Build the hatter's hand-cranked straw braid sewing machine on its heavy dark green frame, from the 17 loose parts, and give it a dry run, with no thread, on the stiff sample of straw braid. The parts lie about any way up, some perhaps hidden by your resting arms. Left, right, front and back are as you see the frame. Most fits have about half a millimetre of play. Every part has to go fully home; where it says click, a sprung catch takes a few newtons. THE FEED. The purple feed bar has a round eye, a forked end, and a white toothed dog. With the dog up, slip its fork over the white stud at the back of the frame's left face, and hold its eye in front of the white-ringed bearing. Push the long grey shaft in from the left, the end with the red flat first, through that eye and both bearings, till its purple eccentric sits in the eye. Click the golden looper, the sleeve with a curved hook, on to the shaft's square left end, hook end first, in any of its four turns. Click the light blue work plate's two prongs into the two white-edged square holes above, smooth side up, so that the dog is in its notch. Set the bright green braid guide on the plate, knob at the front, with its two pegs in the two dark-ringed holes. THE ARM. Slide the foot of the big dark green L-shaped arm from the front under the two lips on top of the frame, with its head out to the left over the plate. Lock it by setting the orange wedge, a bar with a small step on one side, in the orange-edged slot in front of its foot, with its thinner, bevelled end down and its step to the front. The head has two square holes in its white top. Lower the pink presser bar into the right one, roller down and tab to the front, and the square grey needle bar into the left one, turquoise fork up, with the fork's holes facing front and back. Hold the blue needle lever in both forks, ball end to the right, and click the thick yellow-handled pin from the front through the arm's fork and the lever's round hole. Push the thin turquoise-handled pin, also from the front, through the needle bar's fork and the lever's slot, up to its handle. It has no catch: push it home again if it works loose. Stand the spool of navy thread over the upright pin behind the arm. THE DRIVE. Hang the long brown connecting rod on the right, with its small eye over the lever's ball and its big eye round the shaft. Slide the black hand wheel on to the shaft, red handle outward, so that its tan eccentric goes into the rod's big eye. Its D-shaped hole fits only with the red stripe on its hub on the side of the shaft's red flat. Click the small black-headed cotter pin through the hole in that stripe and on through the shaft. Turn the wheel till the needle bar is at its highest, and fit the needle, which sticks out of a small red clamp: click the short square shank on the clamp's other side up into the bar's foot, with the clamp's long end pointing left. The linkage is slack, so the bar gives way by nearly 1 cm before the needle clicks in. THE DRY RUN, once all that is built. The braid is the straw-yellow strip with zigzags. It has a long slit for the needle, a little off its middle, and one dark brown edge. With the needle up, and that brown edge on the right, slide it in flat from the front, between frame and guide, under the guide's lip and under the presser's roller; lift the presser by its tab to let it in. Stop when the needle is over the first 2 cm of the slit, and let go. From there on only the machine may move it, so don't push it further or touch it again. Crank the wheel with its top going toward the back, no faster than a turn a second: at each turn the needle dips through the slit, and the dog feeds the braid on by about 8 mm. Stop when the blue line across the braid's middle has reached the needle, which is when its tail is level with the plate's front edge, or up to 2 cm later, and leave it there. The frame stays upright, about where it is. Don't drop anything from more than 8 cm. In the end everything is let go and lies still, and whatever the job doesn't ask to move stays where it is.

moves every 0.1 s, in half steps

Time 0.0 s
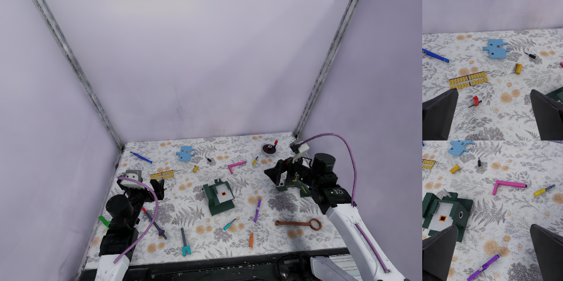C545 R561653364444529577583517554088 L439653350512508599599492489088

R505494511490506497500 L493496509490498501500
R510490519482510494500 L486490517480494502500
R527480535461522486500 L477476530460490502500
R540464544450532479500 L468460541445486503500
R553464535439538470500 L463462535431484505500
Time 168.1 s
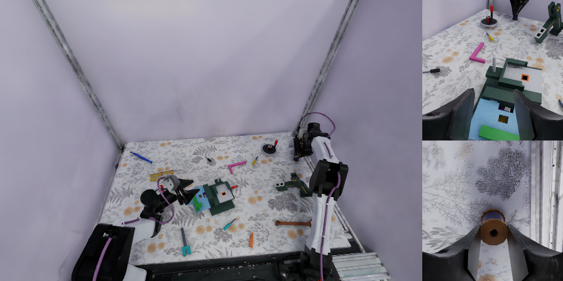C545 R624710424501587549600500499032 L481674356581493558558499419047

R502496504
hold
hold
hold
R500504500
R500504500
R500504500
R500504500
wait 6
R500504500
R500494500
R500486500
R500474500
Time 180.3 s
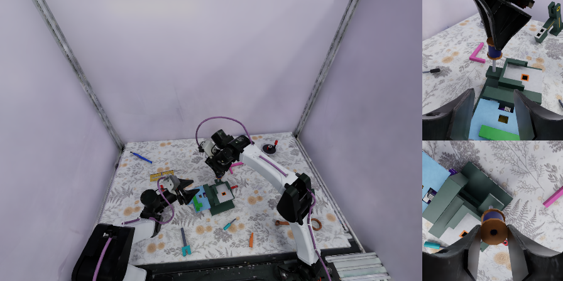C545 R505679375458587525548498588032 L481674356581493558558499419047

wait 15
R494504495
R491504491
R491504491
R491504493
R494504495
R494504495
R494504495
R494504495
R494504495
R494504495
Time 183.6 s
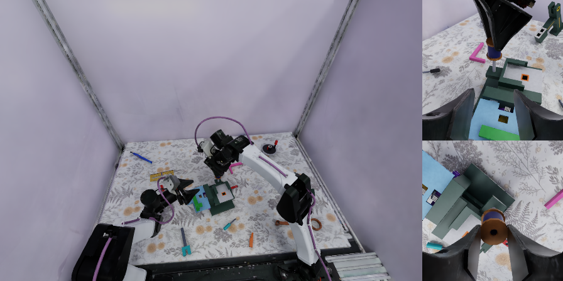C545 R504678374458587525548498588032 L481674356581493558558499419047

hold
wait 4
R504500504500502500490
R507502507
R507502509
R505504507
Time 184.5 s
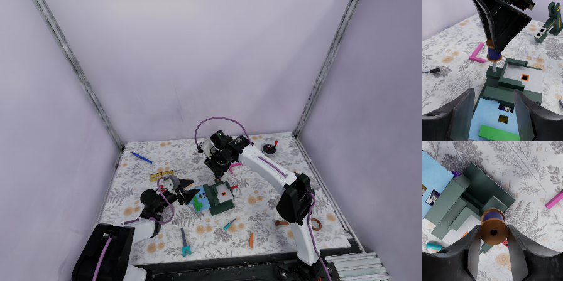C545 R504679374458587525548498588032 L481674356581493558558499419047

R505502507
R505502507
R506502505
R506502505
R506502505
R506500505
R504500504
R504498504
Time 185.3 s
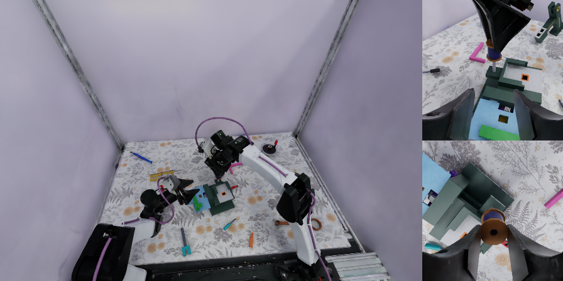C545 R505680375458587525548498587032 L481674356581493558558499419047

R502500502
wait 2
R496502498
R493506493
R493508491500498498490
R493506491
R493502493
R495502493
R494502495
R494502495
R496502496
R498502498
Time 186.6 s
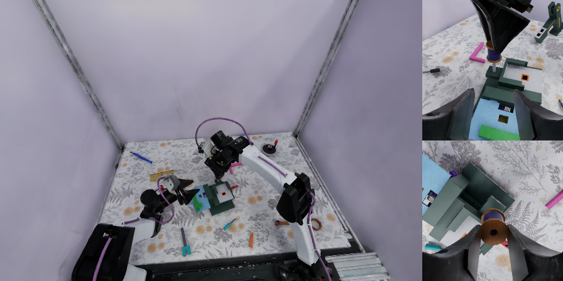C545 R504680375458587525549498587032 L481674356581493558558499419047

hold
hold
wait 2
R498508498
R498512498
R500514498
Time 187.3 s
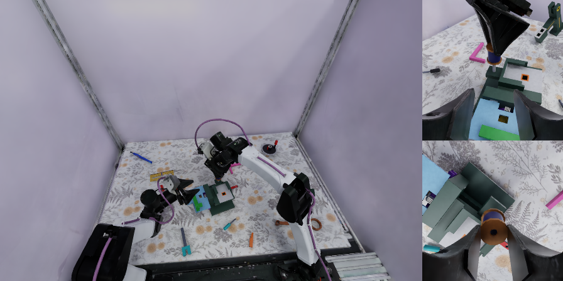C545 R504682374459588525548498587032 L481674356581493558558499419047

R500512498
R500510498
R500506498
R500508498
R500512500
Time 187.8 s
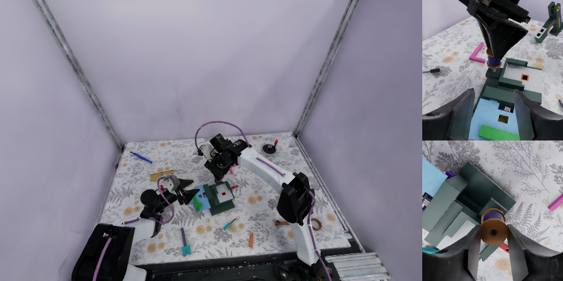C545 R504685375459588525548498587032 L481674356581493558558499419047

R500512500
R500500500
R500500500
hold
hold
R502504498500482500509
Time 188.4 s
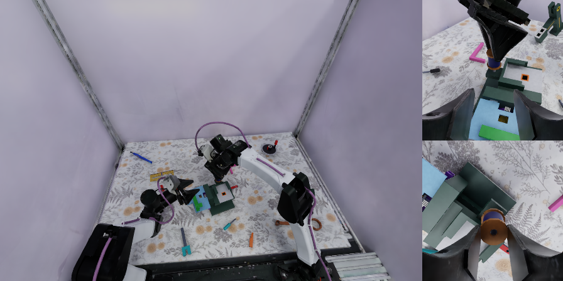C545 R504685374459588525548497588032 L481674356581493558558499419047

R504510496500464500500
R506514497500446500500
R505514494498454502500
R505520494496468502500
R509526495494482499500
